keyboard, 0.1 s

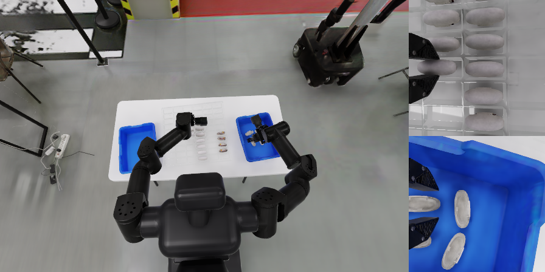R 319 1292 489, -9 97 24, 92 0 38, 40. L -112 1274 520, -1 100 1, 9 1 -100, 22. Camera 1328, 0 93 37, 100 0 0

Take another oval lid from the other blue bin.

R> f3 w1 L> f2 x22
